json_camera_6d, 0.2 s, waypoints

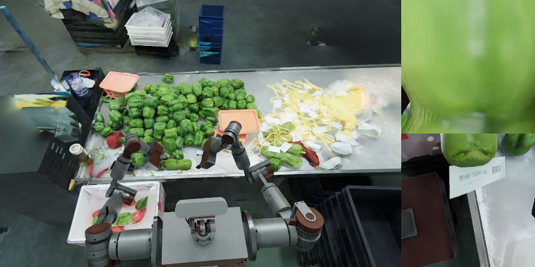R -6 152 1213, -46 44 77, 16 -81 56, 83. L -205 191 1311, 55 56 62, -9 78 -62, 56. Camera 1368, -3 -57 -82
{"right": {"position": [-0.006, 0.152, 1.213], "rotation": [-0.874, -0.382, -0.300, 0.165, -0.814, 0.557], "gripper": 0.083}, "left": {"position": [-0.205, 0.191, 1.311], "rotation": [0.828, -0.284, -0.483, -0.091, 0.782, -0.617], "gripper": 0.056}}

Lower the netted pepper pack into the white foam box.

{"right": {"position": [-0.006, 0.152, 1.213], "rotation": [-0.874, -0.382, -0.300, 0.165, -0.814, 0.557], "gripper": 0.084}, "left": {"position": [-0.302, 0.223, 1.327], "rotation": [0.814, -0.347, -0.466, -0.032, 0.774, -0.632], "gripper": 0.015}}
